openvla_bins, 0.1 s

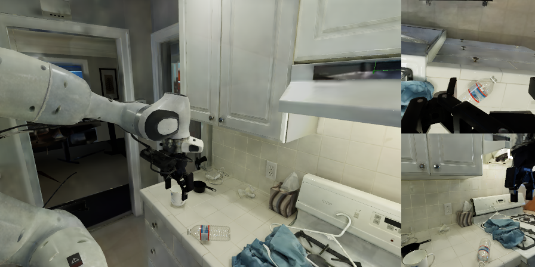R -86 211 699, -4 96 28, -71 -22 67, 83. Camera 698, 0 -97 -26

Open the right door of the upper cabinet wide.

131 122 133 130 129 125 168
